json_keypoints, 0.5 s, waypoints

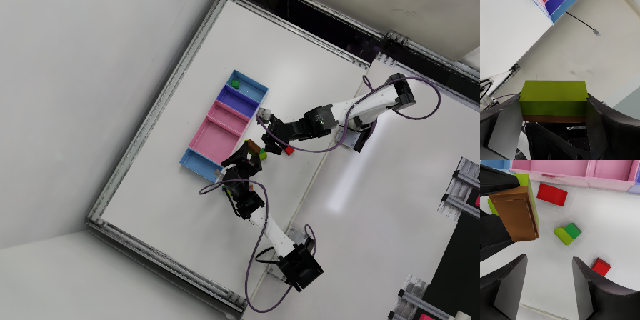R 279 -20 202, 59 33 -73, 14 -94 -31, 52. L 327 33 189, 39 -77 -50, 73 -7 68, 63. Camera 276 203 1336, 6 -10 -99, -88 -48 0
{"right": {"points": [208.0, -59.6, 289.5, 274.3, 13.9, 212.7, 284.3, -54.0, 190.3]}, "left": {"points": [280.1, 125.8, 249.7, 357.3, 30.2, 217.7, 296.5, 36.2, 161.2]}}

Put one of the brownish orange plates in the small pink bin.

{"right": {"points": [219.4, -45.6, 306.4, 290.9, 34.1, 241.4, 306.0, -32.1, 216.8]}, "left": {"points": [280.0, 125.8, 249.7, 353.0, 30.6, 213.9, 300.6, 35.8, 165.1]}}
